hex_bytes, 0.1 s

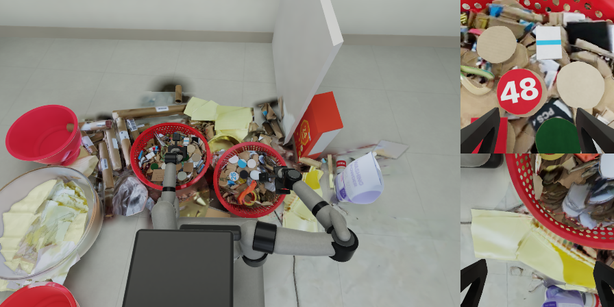R 255 1096 426, 0 100 1, 0 -1 100, 89. L -286 1283 725, 3 76 65, 100 0 -4, 62. Camera 1504, 1 88 48, 100 -2 0

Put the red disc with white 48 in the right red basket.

8008008008008008000237F07C18588087F47F750C
